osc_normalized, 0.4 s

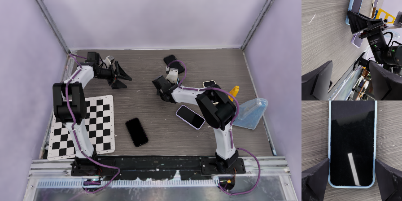R 413 -77 20, 73 -19 -65, -24 -97 1, 75. L 409 152 130, 21 -83 -51, 14 -49 86, 61. Camera -162 16 953, 48 1 -87, -1 -100 -2

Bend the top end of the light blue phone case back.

[-0.039, 0.076, 0.212, 0.061, 0.004, 0.064, -0.30, 0.000, 0.000, 0.000, 0.000, 0.000, 0.000, -0.35]
